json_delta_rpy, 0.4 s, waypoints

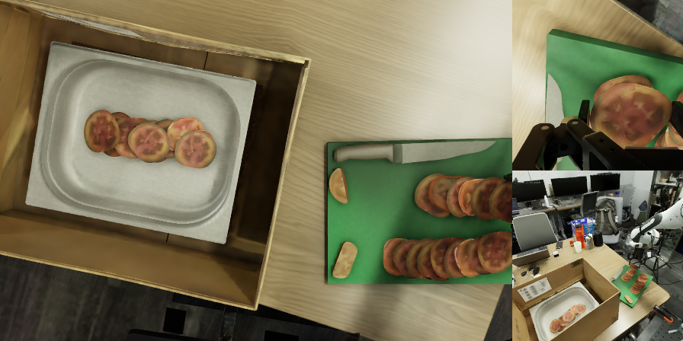R 534 -284 69, -3 31 -95, -93 -36 -9, 74. Camera 670 83 1256, -13 4 -99, 15 -99 -6

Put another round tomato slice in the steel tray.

{"arm": {"position": {"x": -6.1, "y": 45.8, "z": 147.9}, "rotation": {"roll": -11.4, "pitch": 2.1, "yaw": -16.6}, "grip": 0.90}}
